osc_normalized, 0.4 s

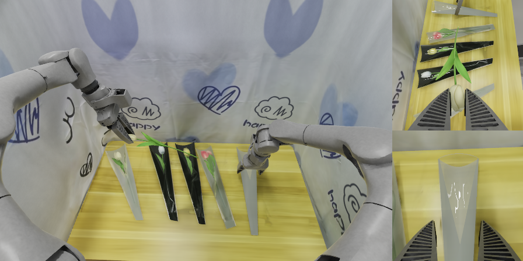R 594 -224 47, 28 0 -96, -3 -100 -1, 90. L 565 274 291, 2 -32 -95, -100 -5 -1, 29. Camera -51 -7 937, 71 3 -70, 4 -100 -1

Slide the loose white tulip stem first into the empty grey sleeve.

[0.004, 0.000, -0.092, -0.001, 0.007, -0.008, -0.52, 0.000, 0.000, 0.000, 0.000, 0.000, 0.000, 0.59]
